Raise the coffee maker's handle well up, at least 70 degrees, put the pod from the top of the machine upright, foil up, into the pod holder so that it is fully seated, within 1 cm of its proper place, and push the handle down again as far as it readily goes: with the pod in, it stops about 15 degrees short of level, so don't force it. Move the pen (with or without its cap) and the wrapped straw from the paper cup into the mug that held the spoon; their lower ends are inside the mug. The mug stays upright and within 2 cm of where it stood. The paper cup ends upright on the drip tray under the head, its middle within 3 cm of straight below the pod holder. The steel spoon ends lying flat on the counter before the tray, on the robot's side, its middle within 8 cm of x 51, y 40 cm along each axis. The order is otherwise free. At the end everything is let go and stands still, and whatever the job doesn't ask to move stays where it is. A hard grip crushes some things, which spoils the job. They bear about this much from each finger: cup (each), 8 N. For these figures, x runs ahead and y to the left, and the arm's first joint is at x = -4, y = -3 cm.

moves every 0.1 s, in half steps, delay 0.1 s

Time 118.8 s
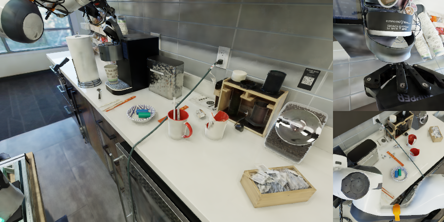C532 R422516540533562571420478556000e388502379

R436544409499522475500
R438550404502522474500
R447558405504522474500
R459558410507520475500
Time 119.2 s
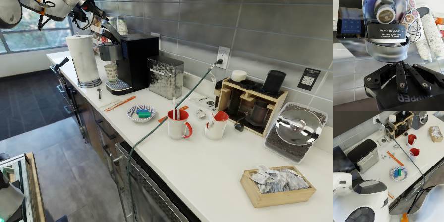C532 R412521534544558569422486562000e382495372

R471550421506516479500
R481544433507514481500
R488534441506512486500
R492530448507512487500
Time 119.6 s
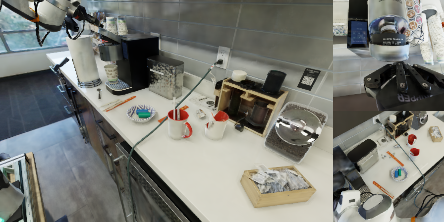C532 R407528527554551567425492566000e377490366

R496522455505510490500
R498520459503510491500
R498516461503510491500
R501514464502508493500
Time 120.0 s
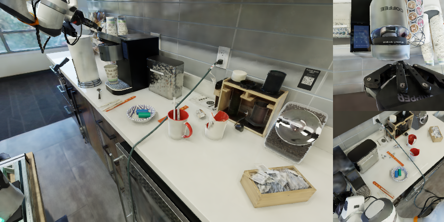C532 R405531525556548567426493567000e375489365

R501514464502508493500
R501514464503508495500
R500516466503508495500
R500514466501508496500
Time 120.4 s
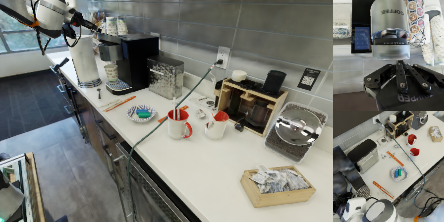C532 R405533524557547567426494567000e375489364

R501512468501508496500
R501512468501508496500
R501512468501508496500
R501512468501506496500
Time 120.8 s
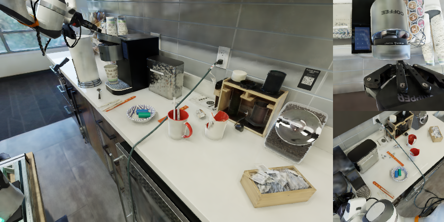C532 R405533524558547567427493568000e375488364

R499512471499506496500
R499512477
R500510485
R498510494
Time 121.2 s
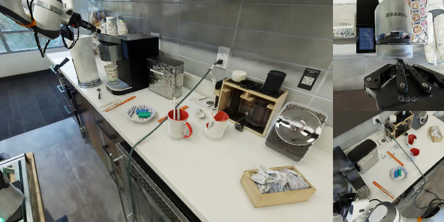C532 R405533520560545566428495570000e373487362

R498512501
R499512503
R499512503
R499512504
R499510504
R499510504
R499510504
R499510504
R499510504
R485492492
R471474480
R452468461499500503540
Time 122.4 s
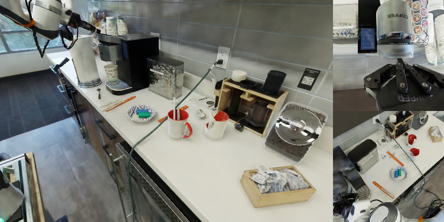C532 R404533519561545565429495570000e372486360

R442464449499500503540
R452468454499500503540
R463472457501500502540
R474474464503500501540
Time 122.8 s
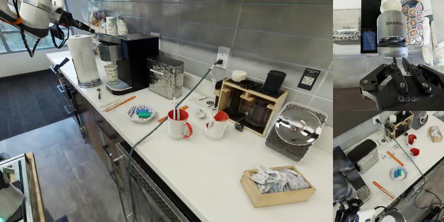C532 R397532513561546565428496570026e369484355

R478478471503500501540
R480478477503500501540
R482476483503500503540
R483472486503500503532
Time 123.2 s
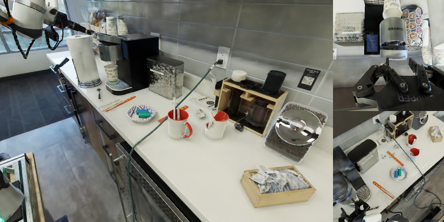C532 R393533507561546564429497570061e367482350

R484472490503500503523
R483470493503498501515
R484470495503498501506
R484470497
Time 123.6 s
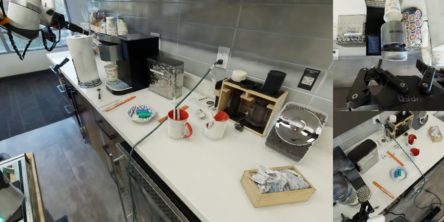C532 R392533504561546564429497570088e365481347

R488470502
R492470507
R493468511
R493468513
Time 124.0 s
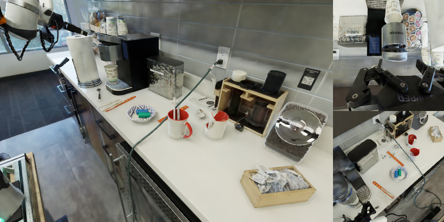C532 R391533502561546564429497570088e364481345

R496470514
R498476513
R502486512
R503494510
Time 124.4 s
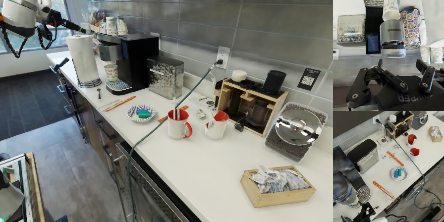C532 R390530503560546565429494570088e364481345

R502500508
R502504508
R500506506
R498506507
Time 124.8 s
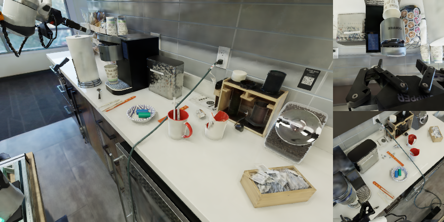C532 R390529503561546565429495570088e364481345

R498504507
R499502504
hold
hold
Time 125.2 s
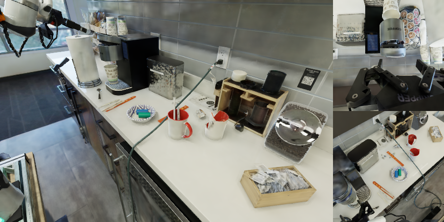C532 R390530504560546565428495570088e365481346

hold
hold
hold
hold
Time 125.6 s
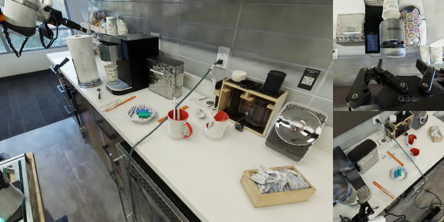C532 R390530504560546565428495570088e365481346

hold
hold
hold
hold
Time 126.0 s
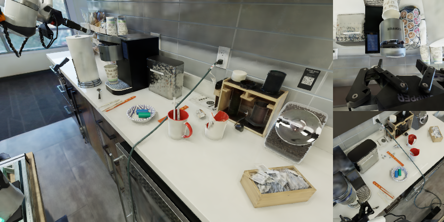C532 R390530504560546565428495570088e365481346

hold
hold
hold
hold
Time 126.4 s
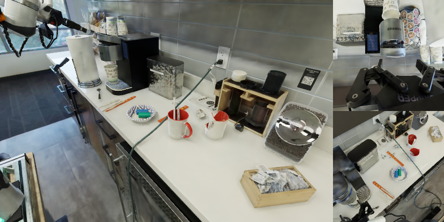C532 R390530504560546565428495570088e365481346

done
